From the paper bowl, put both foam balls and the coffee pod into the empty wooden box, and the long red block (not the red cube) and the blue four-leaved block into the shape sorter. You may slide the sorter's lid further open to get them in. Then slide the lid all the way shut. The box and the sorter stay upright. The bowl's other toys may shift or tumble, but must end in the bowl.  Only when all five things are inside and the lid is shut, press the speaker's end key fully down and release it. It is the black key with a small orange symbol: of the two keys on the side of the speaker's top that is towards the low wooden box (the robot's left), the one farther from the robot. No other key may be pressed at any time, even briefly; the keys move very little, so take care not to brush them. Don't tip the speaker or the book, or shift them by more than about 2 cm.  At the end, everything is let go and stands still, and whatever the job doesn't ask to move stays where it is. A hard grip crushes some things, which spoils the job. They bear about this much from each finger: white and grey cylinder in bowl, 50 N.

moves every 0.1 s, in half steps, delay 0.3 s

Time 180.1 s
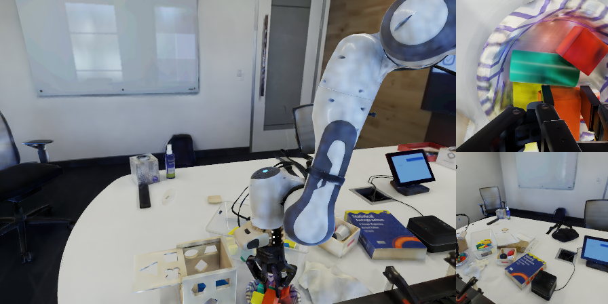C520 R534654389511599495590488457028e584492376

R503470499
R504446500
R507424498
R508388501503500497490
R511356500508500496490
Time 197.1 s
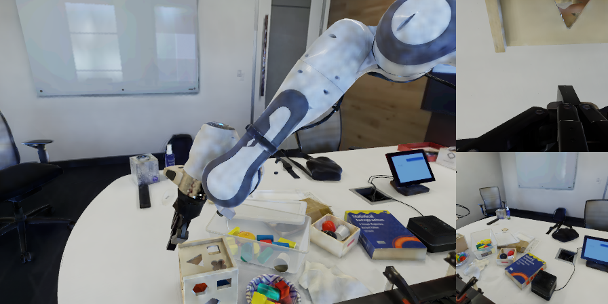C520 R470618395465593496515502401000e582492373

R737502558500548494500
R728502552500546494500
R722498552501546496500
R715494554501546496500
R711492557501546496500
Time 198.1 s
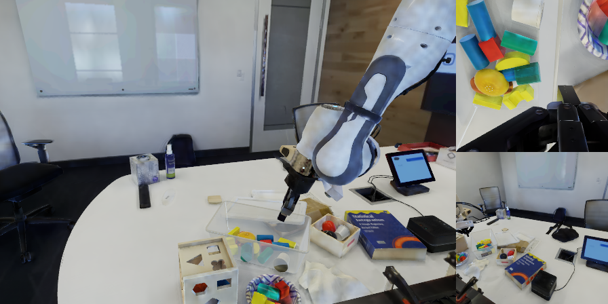C520 R550616420476596514462504408000e613466369

R699498563504540495500
R700500565503540497500
R702500571503540497500
R702502571504540495500
R700502572504538495500
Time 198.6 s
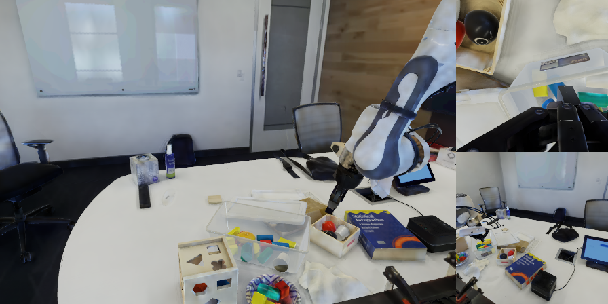C520 R589617432484597521439507421000e627463369

R695504572504538495500
R696506577504536495500
R698510582503536497500
R699516584501536496500
R695534583499536497500
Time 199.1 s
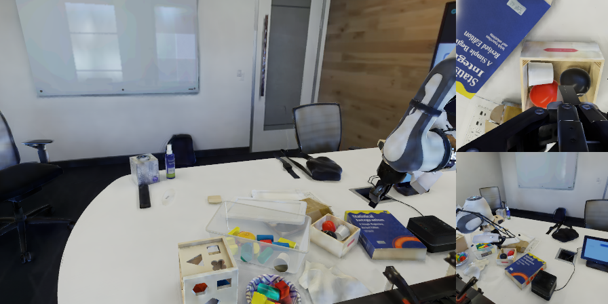C520 R629616444494596526420511441000e640464371

R693550582497536497500
R670572576497534497500
R653590570497532497500
R623606560496530499500
R603616555498530499500
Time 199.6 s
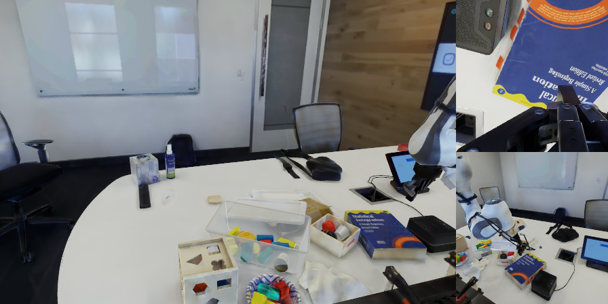C520 R666618455504595530408515463000e652469376

R572610548500526500500
R552602543503520499500
R530584535503514499500
R519566528503510499500
R513544524501508498500
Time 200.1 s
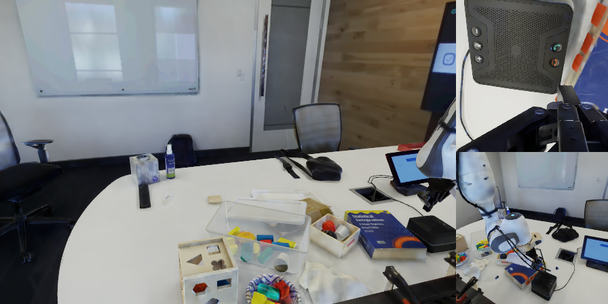C520 R684635461509596527404515477000e659481388

R511526521501506498500
R511514521
R510510519
R509510516
R508510514
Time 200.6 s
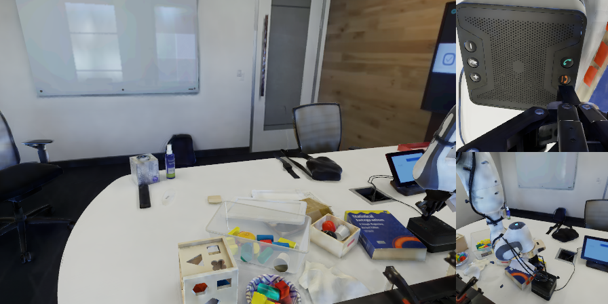C520 R685642462509596527404515479000e661488393

R506512513
R503510510
R502506505
R502502501
hold
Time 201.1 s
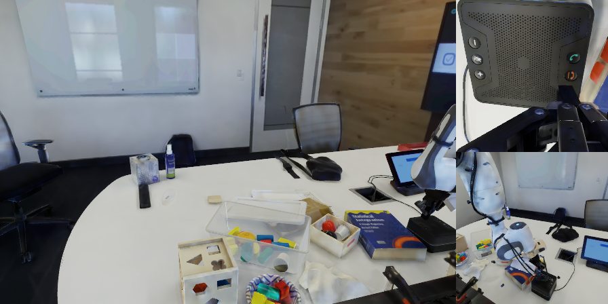C520 R686643464510596528403516481000e660489394

R501498496
hold
hold
hold
hold
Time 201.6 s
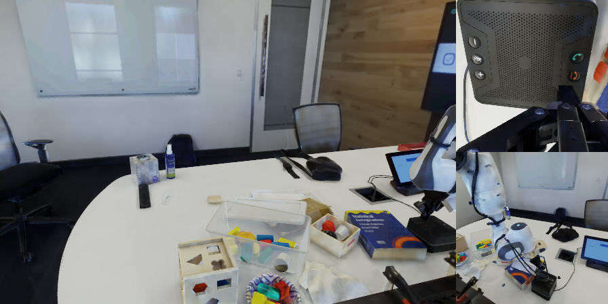C520 R686643464511596527403516481000e660491395

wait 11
R499502504
R498508510
R498516512
R494524515501500503500
R495528513
R497530509
R501528509
R504522512
R505518515
R505516517
R505516517
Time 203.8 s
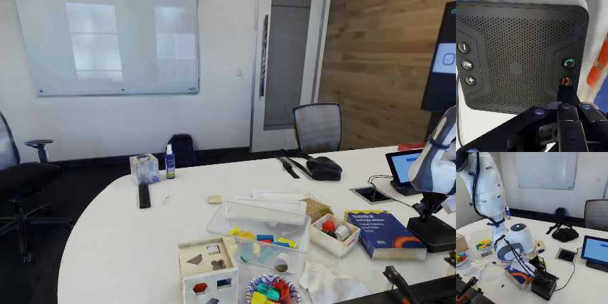C520 R684645463510596526403515481000e660491396

R505516517
R505514515
R505510510
R502506507
hold
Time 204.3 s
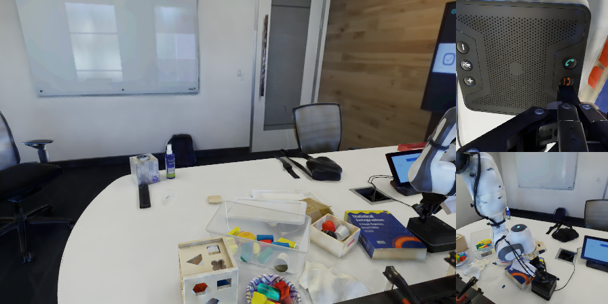C520 R685646465509596527403515481000e661493396

hold
R500496500
R501496498
R501496498
R499496497
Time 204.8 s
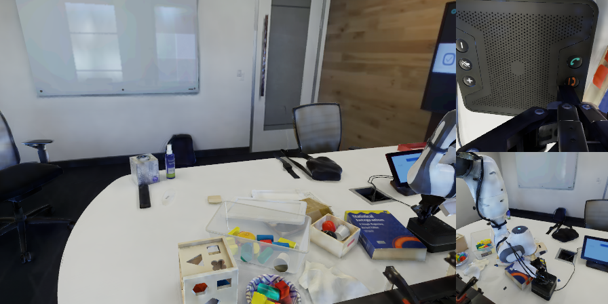C520 R685648466510596528403515481000e661494397

R499496497
R499496497
R499496497
R499496497
R500496496
R500496496
R500496496
R500496496
R500498496
R500498496
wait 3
R500506500
R502510501
R502516501
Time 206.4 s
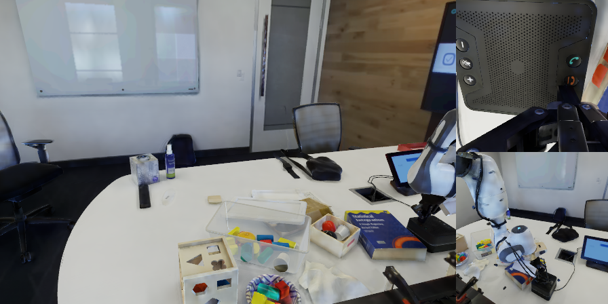C520 R685647465510596528403515481000e661494397

R502520501
R502524501
R502528501
R501526503
R502522505
R504520506
R504518508
R504518508
R504518506
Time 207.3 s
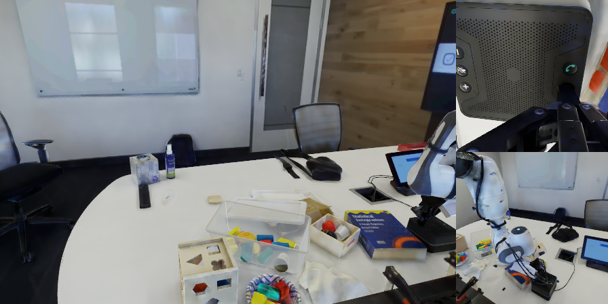C520 R685648464509596527403515481000e661494397

R502518505
R502518505
R502518505
R503518503
R503502503498500499540
R503484503498500499540
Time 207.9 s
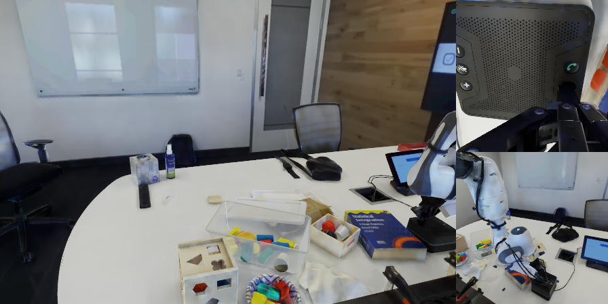C520 R685648465510595528403515481000e662495397

R498448499496500500540
R490414492490500503540
R481378476473500509540
R474350461458500514540
R471350453456500516540
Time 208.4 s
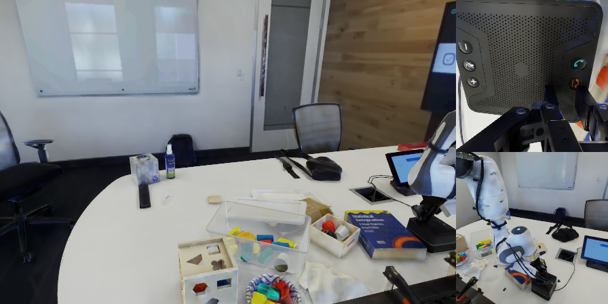C520 R686646466510595528403516482031e661491395

R471360453459500513537
R473396458469500510528
R477430464476500508519
R484462475483500505509
R487478482489502502500
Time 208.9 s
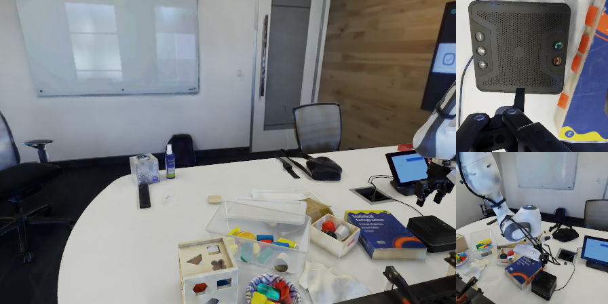C520 R683623461502600506402503478083e657477385

R490486488493502502500
R491486490494502500500
R492486493
R492486493
R493484495
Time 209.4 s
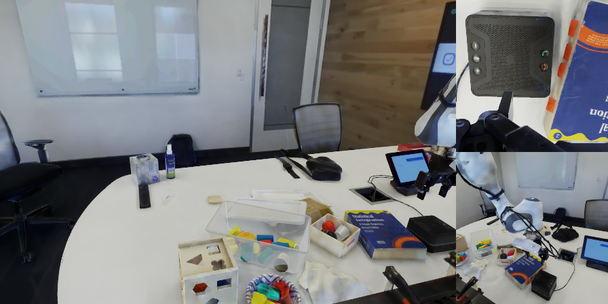C520 R682621460501600503402501478088e655473382

R495486496
R499490497
R501496498
hold
hold
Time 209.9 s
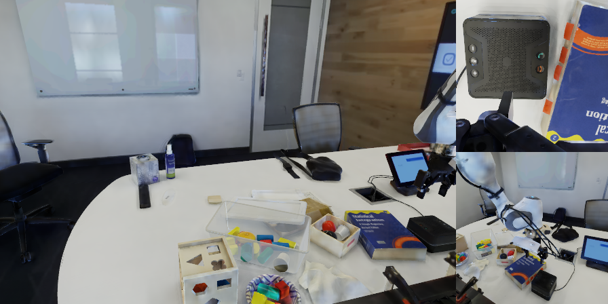C520 R681619459501600500402501478088e654473381

hold
hold
hold
hold
hold
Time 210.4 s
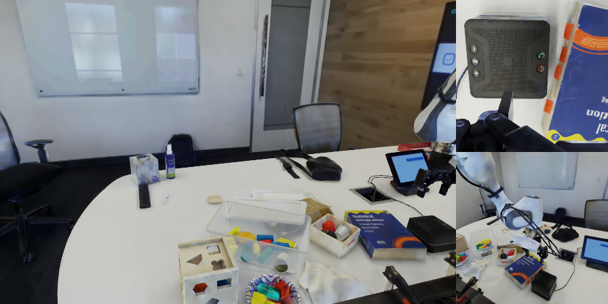C520 R682619459501600500402501479088e654472381

hold
hold
hold
hold
hold
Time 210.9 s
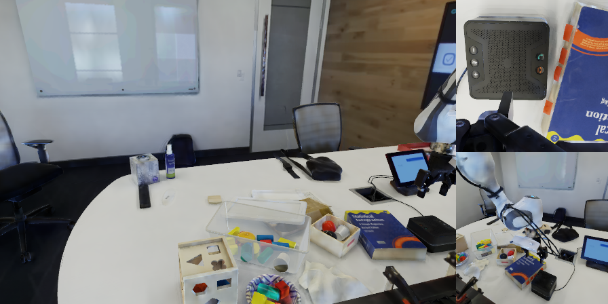C520 R681619458501600500402501479088e654472381

hold
hold
hold
hold
hold
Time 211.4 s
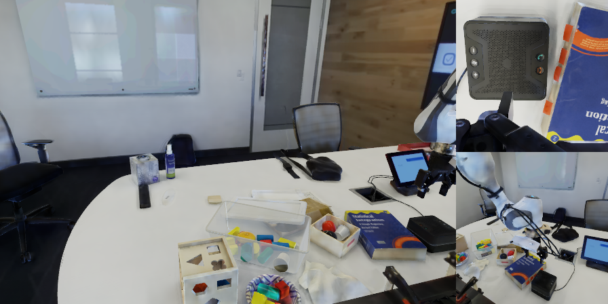C520 R681619458501600500402501479088e654472381

done
